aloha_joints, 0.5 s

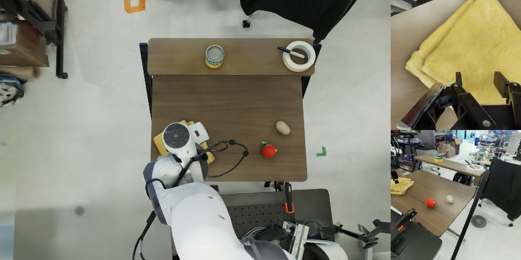R joints 40 42 -12 -116 15 156 36, 513 261 52, -1 -2 -100, 32 95 -3, 52. Camera 419 225 1095, 16 -1 -99, -2 -100 0
[0.705, 0.737, -0.212, -2.026, 0.264, 2.719, 0.621, 0.58]

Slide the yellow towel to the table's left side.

[0.683, 0.759, -0.186, -2.014, 0.284, 2.753, 0.611, 0.13]
